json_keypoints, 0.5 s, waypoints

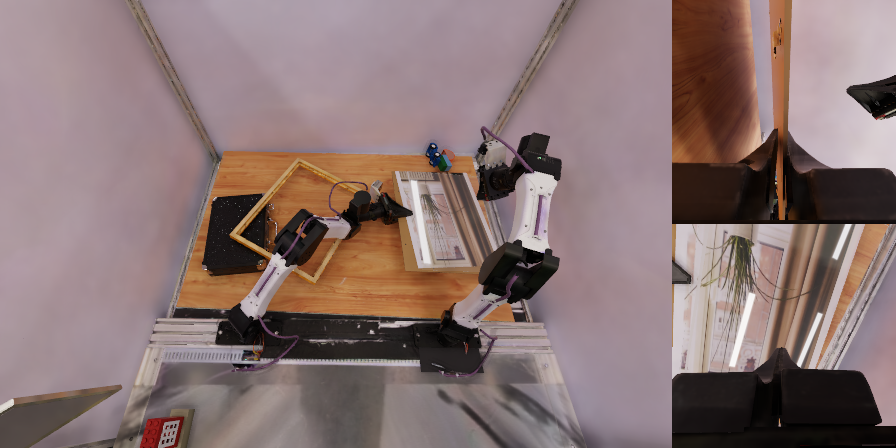R 364 -400 238, 53 20 -83, 33 -94 -1, 0. L 393 -216 96, 29 -96 -6, 0 -6 100, 5. Camera -167 14 959, 51 2 -86, 1 -100 -2
{"right": {"points": [301.3, -423.5, 337.7, 361.1, -390.6, 238.6, 367.8, -409.4, 238.4]}, "left": {"points": [358.4, -101.3, 103.3, 392.6, -216.9, 109.1, 392.7, -215.4, 83.7]}}

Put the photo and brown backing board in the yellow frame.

{"right": {"points": [301.3, -423.5, 337.8, 361.1, -390.6, 238.6, 367.8, -409.4, 238.4]}, "left": {"points": [361.0, -99.0, 77.2, 392.3, -215.1, 72.3, 391.8, -212.7, 52.5]}}
